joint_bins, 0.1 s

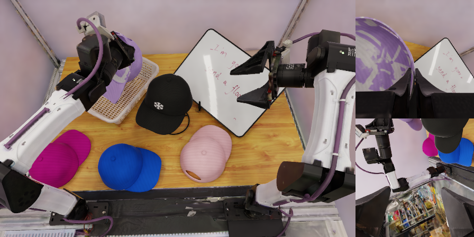R joints -16 88 108 -95 -66 24, 262 -215 396, 37 84 -40, -27 -32 -91, 85. L joints -29 89 84 -7 -19 -33, 452 98 354, 97 -17 -20, -6 -88 47, 4. Camera -84 -48 847, 49 0 -87, -3 -100 -1

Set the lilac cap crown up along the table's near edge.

128 128 128 128 128 128 254 125 126 129 127 126 125 0
